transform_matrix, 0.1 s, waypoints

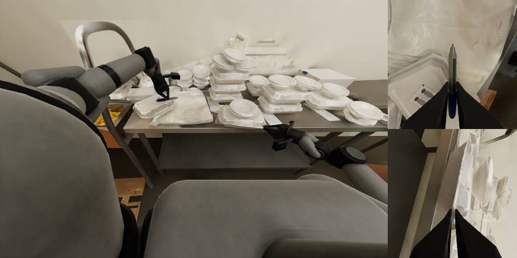R 435 -288 57, 75 60 -29, 22 18 96, 6. L 621 215 115, 9 -24 -97, -94 -34 0, 13. Base. Camera 62 61 432, 70 0 -72, 0 -100 0
right matrix: -0.628 0.224 0.745 0.435 0.778 0.180 0.602 -0.288 0.001 0.958 -0.288 0.057; gripper: 0.006
left matrix: 0.329 -0.940 0.089 0.621 -0.909 -0.340 -0.242 0.215 0.258 -0.002 -0.966 0.115; gripper: 0.013
base: 0.000 0.000 0.000

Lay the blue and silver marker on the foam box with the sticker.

right matrix: -0.593 0.223 0.774 0.422 0.806 0.158 0.571 -0.277 0.005 0.962 -0.273 0.053; gripper: 0.004
left matrix: 0.329 -0.940 0.089 0.630 -0.909 -0.340 -0.242 0.265 0.258 -0.002 -0.966 0.109; gripper: 0.008
